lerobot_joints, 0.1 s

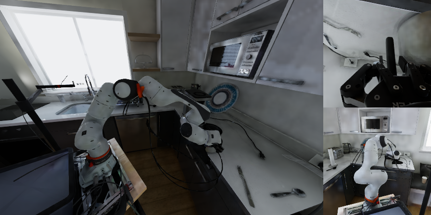R joints -18 35 -27 -100 110 159 -112, 586 -535 117, 71 -36 -60, 40 91 -7, 41. Camera 14 -583 619, 61 65 -45, 73 -69 0
{"j1.pos": -17.5, "j2.pos": 34.5, "j3.pos": -27.3, "j4.pos": -99.6, "j5.pos": 110.2, "j6.pos": 159.1, "j7.pos": -112.2, "grip.pos": 47}

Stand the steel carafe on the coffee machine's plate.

{"j1.pos": -18.9, "j2.pos": 37.8, "j3.pos": -26.5, "j4.pos": -95.7, "j5.pos": 109.6, "j6.pos": 157.3, "j7.pos": -109.4, "grip.pos": 48}
